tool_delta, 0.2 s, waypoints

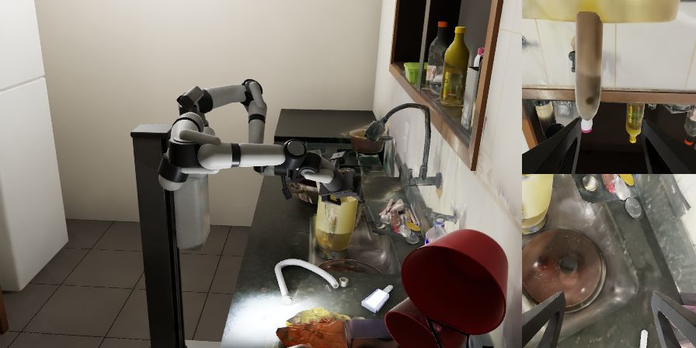R 260 585 1383, 55 74 39, 81 -36 -46, 70. L 182 585 1643, 99 2 -17, 17 -1 99, 49. Base. Camera 785, 0 34 94, 100 0 0

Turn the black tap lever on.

R500500500500500500501 L493499479500499500502 B500500500
